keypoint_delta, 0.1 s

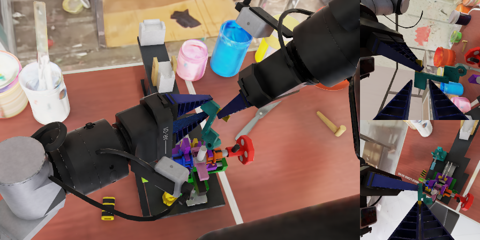R 129 448 309, -56 83 5, 69 44 57, 5. L 104 458 323, 88 1 48, 9 98 -19, 33. Camera 856, 11 83 54, 99 -14 0

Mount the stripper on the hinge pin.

R500500500504502503496498497 L497500498500504499499496501
